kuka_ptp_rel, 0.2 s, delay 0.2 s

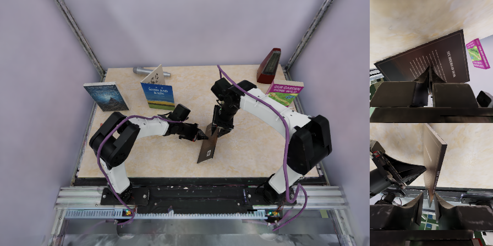R joints 34 97 83 -67 -9 46, 237 -88 150, 1 21 -98, -20 -96 -21, 26. L joints -40 107 56 -8 28 -111, 254 -44 63, 5 -66 -75, 89 -32 33, 0. Camera -108 20 863, 48 3 -87, 0 -100 -4

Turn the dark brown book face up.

R: PTP_REL {A1 -0.02, A2 0.19, A3 0.25, A4 -0.12, A5 0.07, A6 -0.03}
R: GRIP(25.0)
L: PTP_REL {A1 -0.06, A2 0.09, A3 0.25, A4 -0.36, A5 -0.08, A6 0.08}
